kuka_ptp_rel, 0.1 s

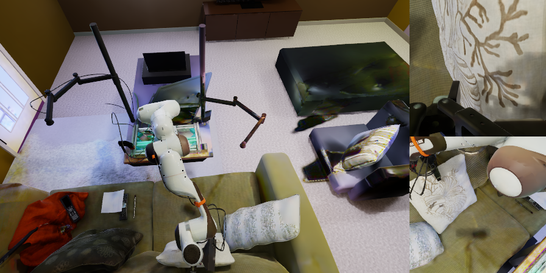R joints 12 64 -1 -55 2 113 111, 740 155 342, -11 1 -99, 98 -18 -11, 88. Camera 905 190 1648, -58 5 -81, 9 100 0

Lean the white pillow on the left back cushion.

PTP_REL {A1 -0.12, A2 0.11, A3 0.20, A4 0.20, A5 -0.19, A6 -0.17, A7 0.02}
